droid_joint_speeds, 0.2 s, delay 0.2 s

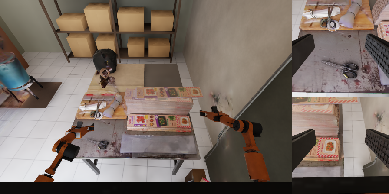R joints 112 -76 -86 -78 18 54 -9, 618 -406 347, 74 0 -67, 0 -100 -1, 72. L joints -79 -89 104 -101 17 45 -20, 551 394 288, 74 1 -67, 0 -100 -2, 72. Torso joints 360. Base. Camera 57 2 1104, 68 0 -74, 0 -100 0

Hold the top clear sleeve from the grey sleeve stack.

[0.00, 0.00, 0.00, 0.00, 0.00, 0.00, 0.00, 0.01, 0.00, 0.00, 0.00, 0.00, 0.00, 0.00, 0.00, 0.01, 0.000, 0.036, -0.029, 0.00]
